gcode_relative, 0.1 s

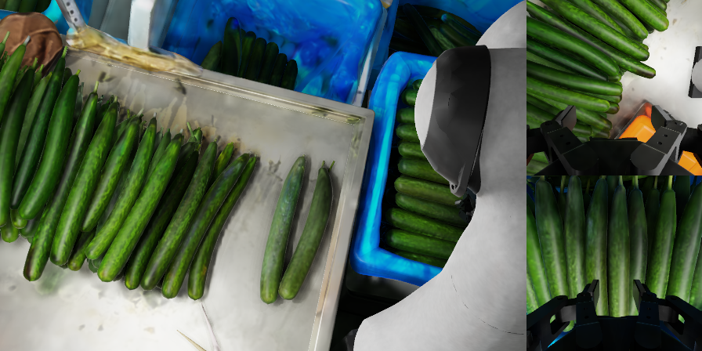R 259 -467 339, 22 -3 -98, -87 45 -21, 40. L 331 285 632, -1 1 -100, -100 -1 1, 85. Camera -29 -37 1440, 33 -7 -94, -21 -98 0

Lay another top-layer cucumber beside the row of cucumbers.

T1 G91 G1 X-0.4 Y0.2 Z-3.7 A-0.7 B-0.6 C-0.3 S45.7
